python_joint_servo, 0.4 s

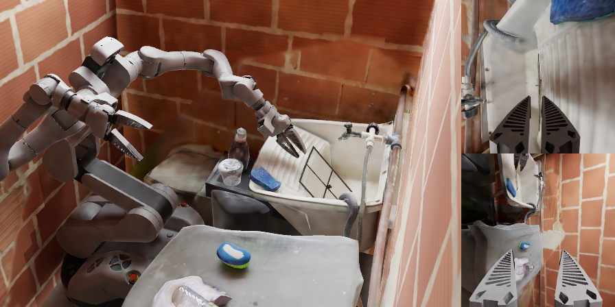R joints -99 -46 124 -167 28 -38 70, 328 -344 292, 94 -2 -35, 35 -3 94, 119. L joints -21 56 74 -120 18 61 -55, 695 192 -3, 70 -2 -71, -71 1 -70, 29. Camera 983 -1406 1088, -28 78 -56, 94 34 0
right.servo_j([-1.736, -0.805, 2.166, -2.923, 0.489, -0.655, 1.222])
right.gripper.move(0.119)
left.servo_j([-0.368, 0.969, 1.299, -2.096, 0.315, 1.072, -0.966])
left.gripper.move(0.029)

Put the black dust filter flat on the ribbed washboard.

left.servo_j([-0.374, 0.940, 1.308, -2.049, 0.309, 1.057, -0.976])
left.gripper.move(0.030)
